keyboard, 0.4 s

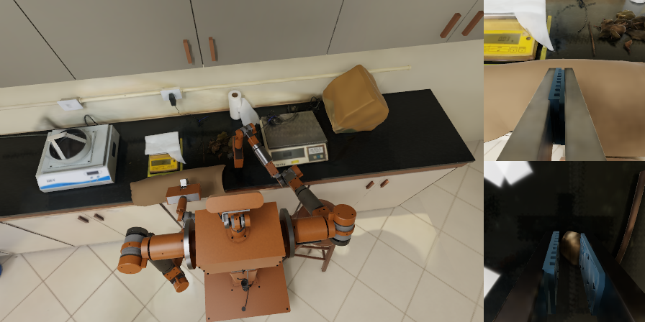R -64 1349 737, -9 100 0, -10 -1 100, 14. L -320 1229 556, -12 57 81, 99 1 14, 0. Camera 1369, -2 88 48, 100 2 0

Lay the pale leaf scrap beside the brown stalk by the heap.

R> d1 f5 w2 x5
